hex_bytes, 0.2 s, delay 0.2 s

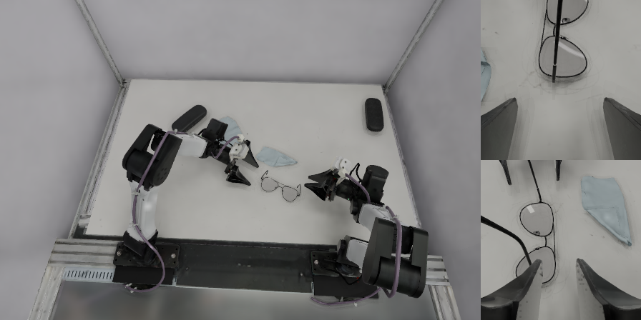R 209 858 409, -85 15 50, 51 1 86, 29. L 25 917 468, 89 26 -38, -39 -2 -92, 74. Camera 960, -1 87 49, 100 2 0

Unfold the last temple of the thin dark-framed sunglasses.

800800800800800800AC57FD802803800800800317
